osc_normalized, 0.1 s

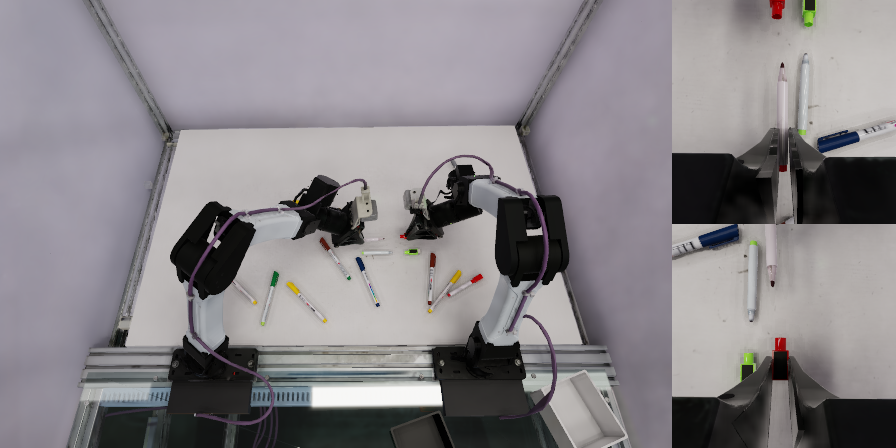R 322 -172 52, -2 81 -58, 100 3 0, 12. L 310 -45 54, 5 -82 -57, -100 -7 2, 8. Camera -171 6 960, 50 1 -87, 0 -100 -2

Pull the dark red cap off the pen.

[0.002, -0.002, -0.055, -0.005, 0.031, -0.002, 1.00, -0.002, 0.006, -0.050, 0.008, 0.013, 0.003, 1.00]
